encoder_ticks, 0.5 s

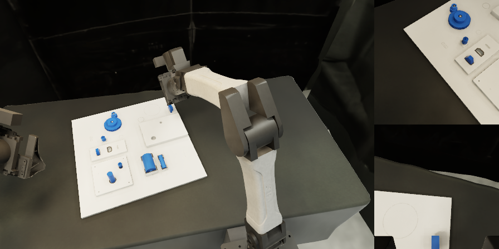R joints 17 119 93 -22 1 1, 506 -100 81, 66 18 -73, 26 -97 0, 28. L joints 25 73 61 -49 32 45, 284 311 146, 59 -31 -74, -47 -88 -1, 74. Camera -123 -30 716, 63 -12 -77, -18 -98 0
2240,3397,3110,1800,2063,2063,28,2332,2884,2745,1491,2412,2560,74

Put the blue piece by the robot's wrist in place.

2241,3400,3114,1772,2059,2062,27,2332,2884,2745,1491,2412,2560,74
